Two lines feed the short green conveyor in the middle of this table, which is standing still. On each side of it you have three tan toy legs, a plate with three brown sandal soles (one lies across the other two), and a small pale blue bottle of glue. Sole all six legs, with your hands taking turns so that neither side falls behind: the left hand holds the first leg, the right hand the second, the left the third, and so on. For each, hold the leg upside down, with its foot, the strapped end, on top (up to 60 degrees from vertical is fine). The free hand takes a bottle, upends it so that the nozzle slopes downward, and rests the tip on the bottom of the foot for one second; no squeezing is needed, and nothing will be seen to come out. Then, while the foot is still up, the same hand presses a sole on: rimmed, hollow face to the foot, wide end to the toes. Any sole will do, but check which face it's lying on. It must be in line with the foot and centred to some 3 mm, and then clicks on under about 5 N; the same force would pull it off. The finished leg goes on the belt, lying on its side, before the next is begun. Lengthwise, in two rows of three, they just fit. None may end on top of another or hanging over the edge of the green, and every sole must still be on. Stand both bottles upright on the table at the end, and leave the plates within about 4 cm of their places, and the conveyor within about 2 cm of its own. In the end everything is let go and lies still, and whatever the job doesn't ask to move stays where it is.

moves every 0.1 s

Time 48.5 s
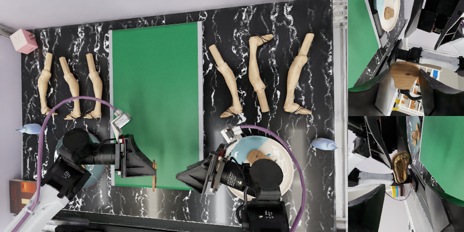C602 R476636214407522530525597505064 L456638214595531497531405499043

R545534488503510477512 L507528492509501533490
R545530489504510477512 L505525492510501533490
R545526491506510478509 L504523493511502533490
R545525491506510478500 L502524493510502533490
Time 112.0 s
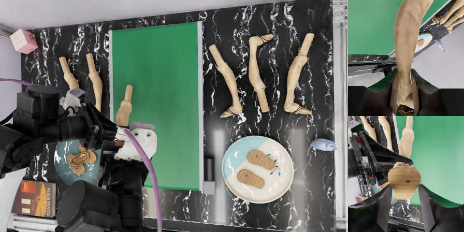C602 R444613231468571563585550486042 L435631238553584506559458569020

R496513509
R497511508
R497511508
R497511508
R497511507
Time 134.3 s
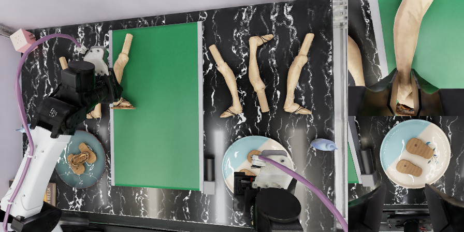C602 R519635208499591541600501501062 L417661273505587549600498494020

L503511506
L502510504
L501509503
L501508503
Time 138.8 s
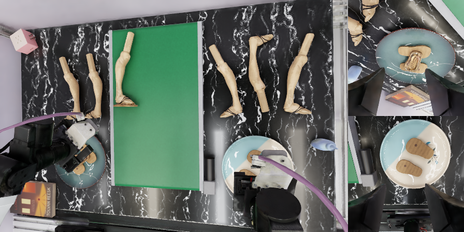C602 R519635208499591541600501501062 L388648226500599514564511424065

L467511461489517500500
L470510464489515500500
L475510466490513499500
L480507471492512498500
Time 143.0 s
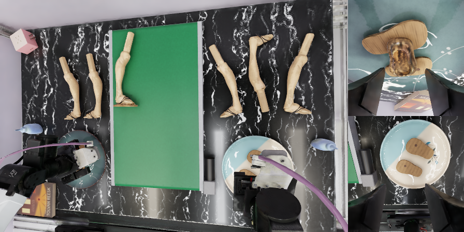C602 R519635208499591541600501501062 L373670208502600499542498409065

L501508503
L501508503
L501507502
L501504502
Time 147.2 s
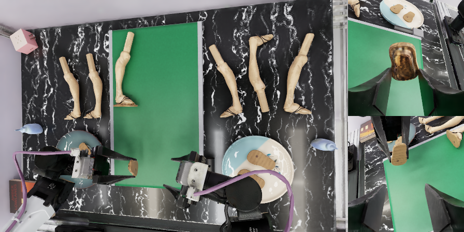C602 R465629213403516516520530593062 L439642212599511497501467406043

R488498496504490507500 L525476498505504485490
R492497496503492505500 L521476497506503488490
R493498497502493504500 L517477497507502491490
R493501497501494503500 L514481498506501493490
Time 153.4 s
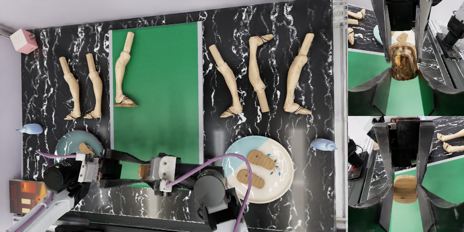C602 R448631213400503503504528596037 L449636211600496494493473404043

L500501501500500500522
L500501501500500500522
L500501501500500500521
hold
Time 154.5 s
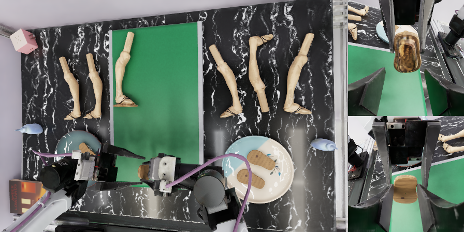C602 R448631212400503503503528596038 L443638211600497498497471404064

L460500502500488502500
R491507497 L463499503501485503500
R481513494 L464505504499482505500
R470520490504498497490 L459511506496477506500
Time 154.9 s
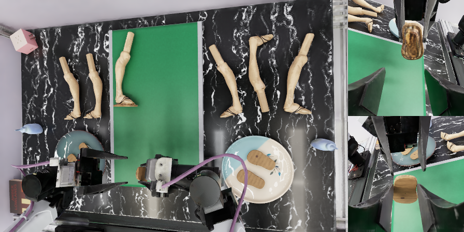C602 R445633210400504500501530595038 L432637211599499513512473405064

R465525490508498494490 L455511510496474506500
R473519495515498490490 L454513512496473507500
R481513501520498486490 L455517511494473507500
R488508507523498484490 L454517511494472507512
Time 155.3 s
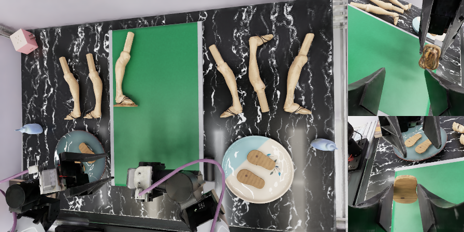C602 R437640205401512495498524597038 L421637214594503535535473410064

R491503508525497482490 L454517510495472507512
R493501503525496480490 L453518510494472506509
R493502501524496479490 L453518510494472506500
R494503500523497477490 L453518509494472506500
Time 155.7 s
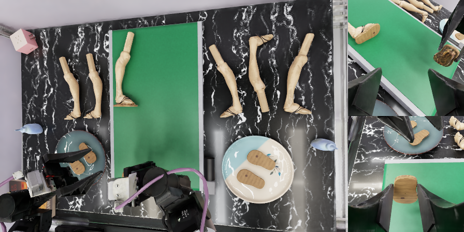C602 R433643205406533495496503600038 L406640217578510562562474426075

R496505500522497476490 L452518508494472506500
R497504500521498475490 L452518508495473506500
R497502501520498475490 L451518508495472506500
R498503502519499475490 L451518507494472506500
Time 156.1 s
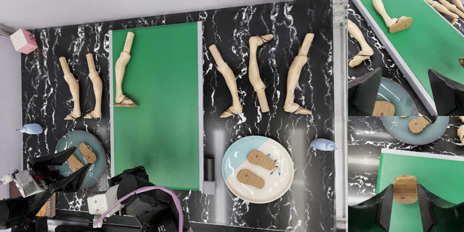C602 R430645203416554498490487599038 L393643219558515580580476446075

R498505503517499474490 L451517507495472506500
R499510504515499472490 L450516507495472507500
R499514504513500471490 L449517506495472506500
R501515503512499470490 L449518505495471506500
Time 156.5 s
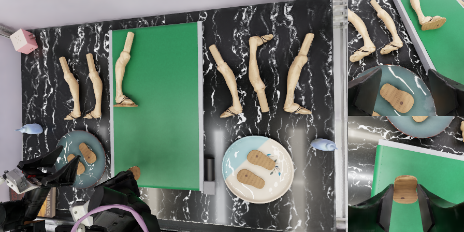C602 R426646201432573504482477596038 L380645222535520592593480469075

R503514502510499470490 L449516505495471506500
R503513503509498470490 L449514505496471506500
R504513503507498470490 L447513505496471507500
R507514502505497469490 L446513504497470507500
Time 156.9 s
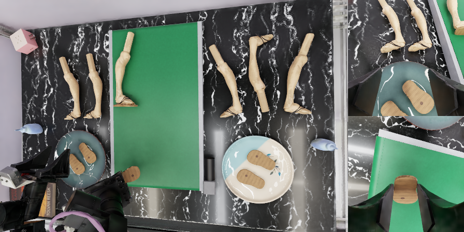C602 R424650201453588508472477593038 L368649224509525596599485494075

R509514501503496469490 L446514504497470507500
R511514501501495469490 L446510505498470507500
R513513499499494469490 L445506506500470507500
R515514498496493469490 L444502507501470507500
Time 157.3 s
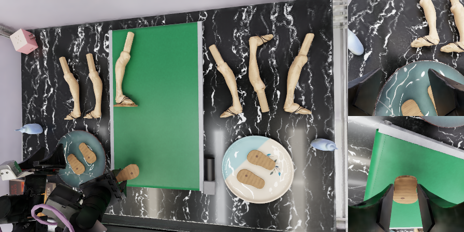C602 R422654201474596507464483592038 L357655224486531594598490518075

R517514497494493470490 L445497509503471507500
R520510495494494476490 L457489510505477506500
R523513494495496481490 L461484512506480506500
R524513493496497485490 L465484511507482505500
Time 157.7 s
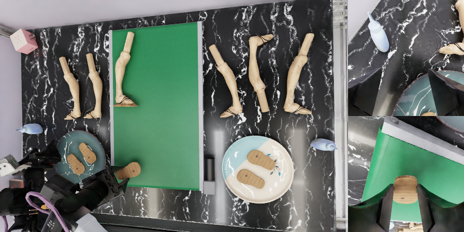C602 R422660202493600502457496590038 L345659224464533587592498539075

R516511496498497490490 L467487511506483505500
R509514499499497493490 L470490509505485504500
R506515500499498494490 L475490508505488503500
R505515499499498495490 L479490508506490502500
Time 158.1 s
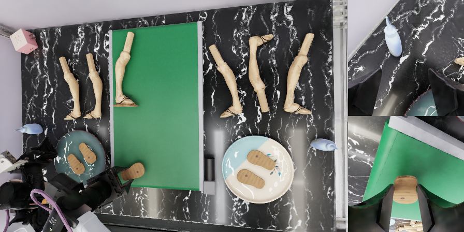C602 R425662201500600499455500589038 L338660225452532582586502550075

R505514500500498496490 L481492508506492502500
R504512500500498497490 L483494507506492502500
R503510501 L484494508506493502500
R500506502 L485492508506493502500
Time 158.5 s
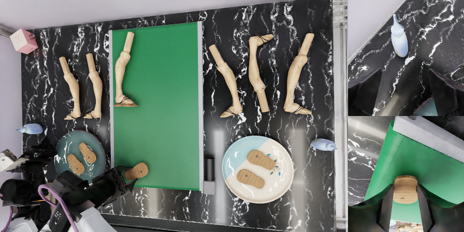C602 R426667200503600497455504589038 L336662225447531579584504555075

R499503503 L487489509506494501500
R500501502 L488487508507495501500
R500499503 L490487508506496501500
R500499503 L492489507506497500500
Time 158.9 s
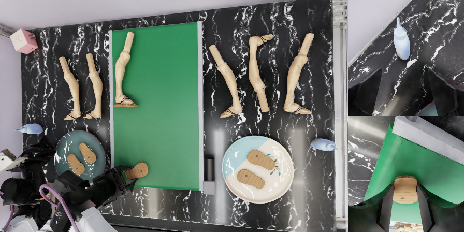C602 R426667200504600498454503589038 L335661226445530578582504557075

R500499503 L492490506505497500500
R500499503 L493491507505498500500
R500499503 L493491506504498500500
R500500502 L496494504503499500500
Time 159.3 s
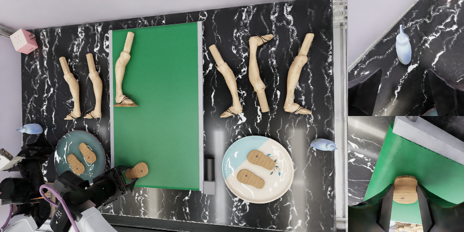C602 R426667200504600498454503589038 L333660227443527578581502558075

R499500502 L498497502
hold
R499500502
hold
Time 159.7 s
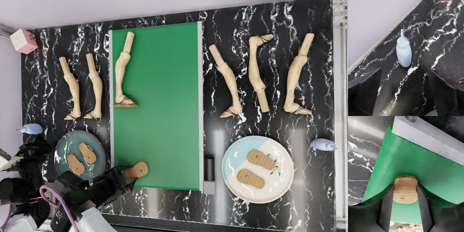C602 R426667200503600499453502588038 L333659227443526578581501559075

hold
R502499500
R503499499
R503499499
R503499499500501499524
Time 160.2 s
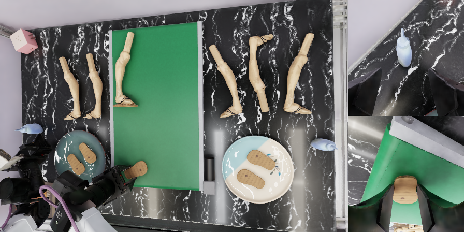C602 R426667200502600499453501588038 L333659227443526578581501559075

R503499499500501499524
R502499499500501499523
hold
hold
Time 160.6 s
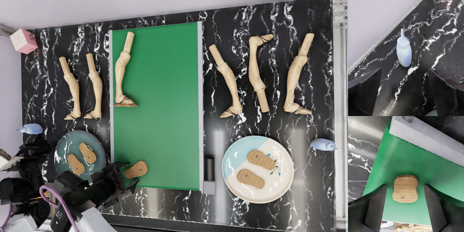C602 R426667201503600500453501588060 L333659227443526578581501559075

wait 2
R500488500
R500475500500501501500
R507460503503505505500
R515454505504509508500
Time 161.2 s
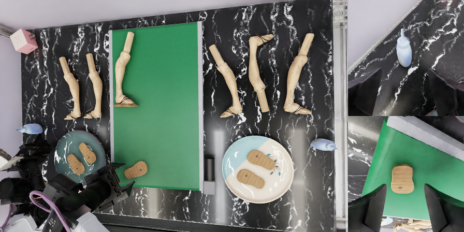C602 R426661201501600501454499589060 L333659227443526578581501559075

R531463507505513510500
R534462516509516517500
R524470519510514518500
R517477524511515520500
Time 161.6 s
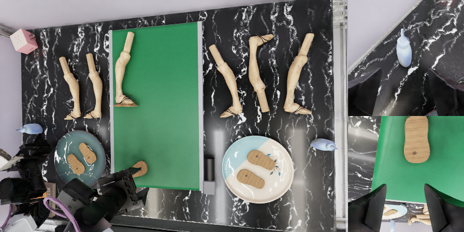C602 R441652202495600505467494594060 L333659227443526578581501559075

R513486526511515521500
R513496519508512517500
R517492520508513518486
R517487525509515521486
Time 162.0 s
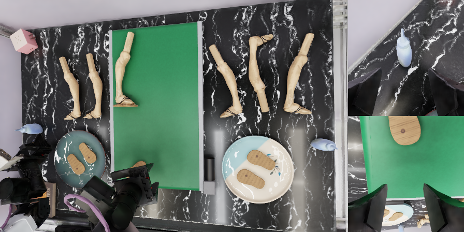C602 R450652206486598512481485597052 L333659227443526578581501559075

R514488521507513519489
R517488522507513520500
R517489523507514521500
R515493519505512518500
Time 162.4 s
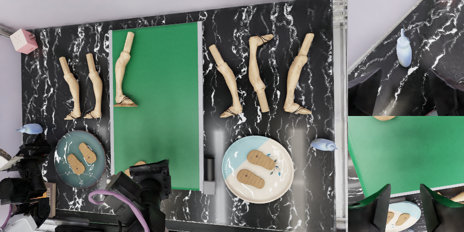C602 R461651210477595520498479598047 L333659227443526578581501559075

R518491521505513519500
R518489525505514520500
R517492521504512518500
R519491523504513518500
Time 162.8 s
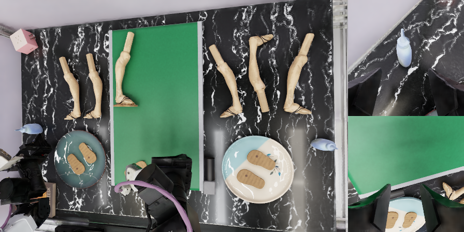C602 R472651215470592526516479596047 L333659227443526578581501559075

R519491525505514518500
R516493521504512516500
R519492524504513516500
R521491527504514516500
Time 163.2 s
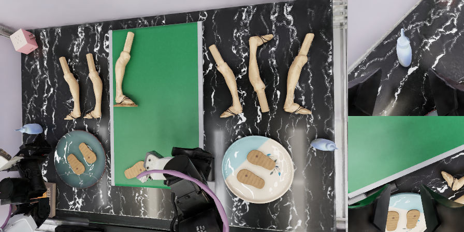C602 R481651220466589531533480592047 L333659227443526578581501559075

R518492524503512515500
R521492526503514515500
R522493527503514515500
R518493525503513514500
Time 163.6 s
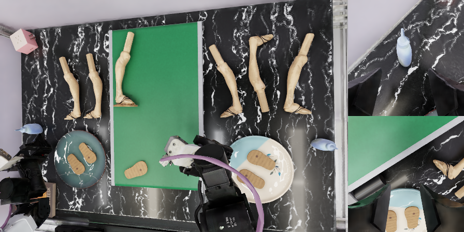C602 R492651227464586537550485585047 L333659227443526578581501559075

R521495527502514513500
R522497529502515512500
R519498528501513511500
R520499533501515511500
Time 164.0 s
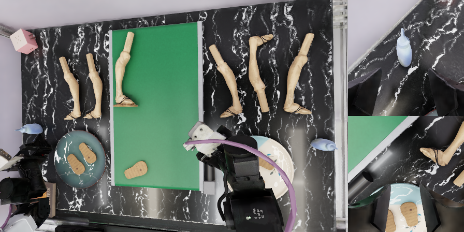C602 R501652231465584541565490576047 L333659227443526578581501559075

R522496538502516511500
R518493537503514510500
R521493539504516509500
R523494539503517508500
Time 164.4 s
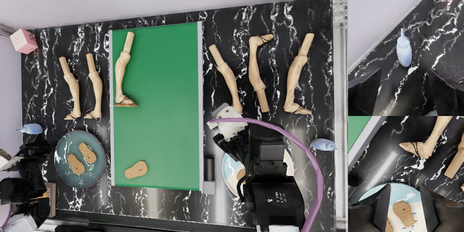C602 R510653237468584544576495565047 L333659227443526578581501559075

R520495537503515507500
R523496539503517506500
R527497538502519504500
R524496535502517503500
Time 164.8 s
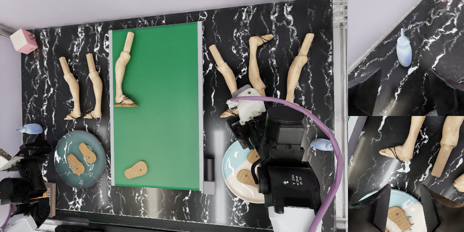C602 R517654246472584547587500550047 L333659227443526578581501559075

R525497534502516502500
R523499528502515501500
R522500526501514501500
R520501523501512501500
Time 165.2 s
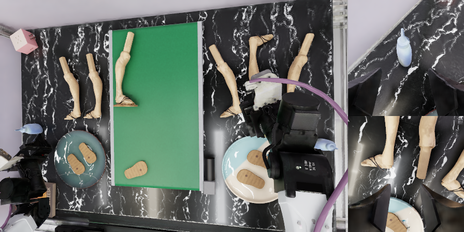C602 R524655252479584550593501537047 L333659227443526578581501559075

R515499519501509501500
R512501516502507500500
R509502514502506500500
R508503515502505500500
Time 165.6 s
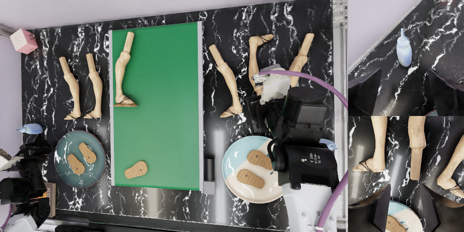C602 R527656254482585550595502531047 L333659227443526578581501559075

R509504516503505500500
R510503517503505500500
R510502518504505500500
R508500518504504500500
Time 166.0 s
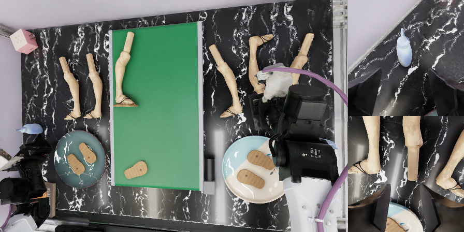C602 R528658254484586549596502527047 L333659227443526578581501559075

R506498518505503500500
R505495517506502500500
R504494517506501500500
R504494517506501500500
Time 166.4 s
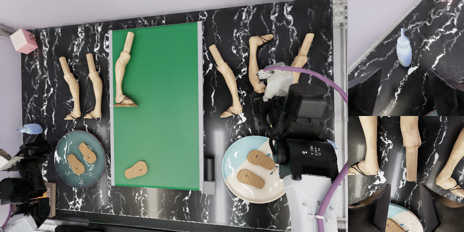C602 R529659254485586548597503526047 L333659227443526578581501559075

R504494517506501500500
R503495515506501500500
R502497510504501500500
R500499505
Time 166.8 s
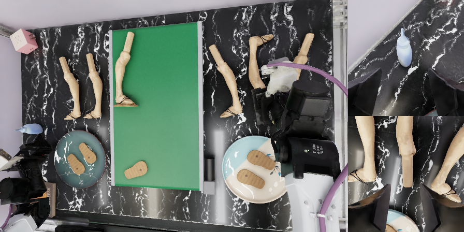C602 R530658258486584553597501525047 L333659227443526578581501559075

R500500502
hold
hold
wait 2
R500507503 L497507503
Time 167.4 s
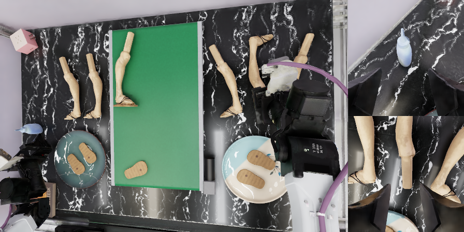C602 R530658259486584553597501525047 L333659227443526578581502559075

R500515507 L493514506
R501525509 L487518513
R501529508 L484511520
R500527506 L484499527506501502500
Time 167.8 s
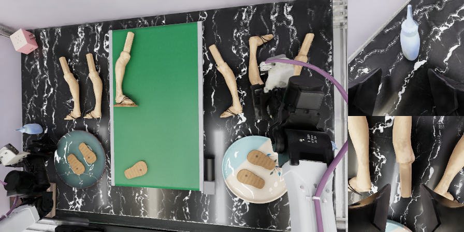C602 R530664261486584552597501525047 L329669228442533575580504560075

R500523503 L486489530508502503500
R500522499 L488487527508502503500
R499522495 L490488522506502502500
R499521494 L492489519505502502500
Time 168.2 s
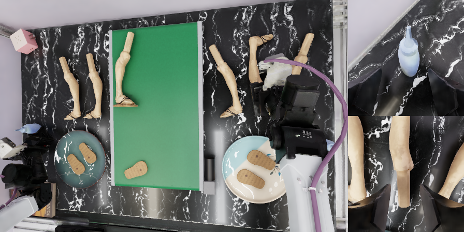C602 R530668263486583554597501525047 L325669233442530576580502560075

R499518494 L494490515504502502500
R499517493 L495492514504502502500
R499518492 L495494513503501502500
R499520491 L494493514503501502500
